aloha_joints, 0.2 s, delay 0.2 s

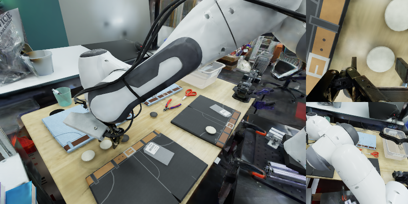R joints 46 59 -22 -75 24 130 99, 635 363 20, -1 -1 -100, 99 14 -1, 64. Camera 308 608 481, 42 -71 -56, -83 -55 7
[0.797, 1.034, -0.376, -1.315, 0.412, 2.276, 1.719, 0.72]

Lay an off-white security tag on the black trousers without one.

[0.789, 1.051, -0.368, -1.296, 0.418, 2.294, 1.688, 0.72]
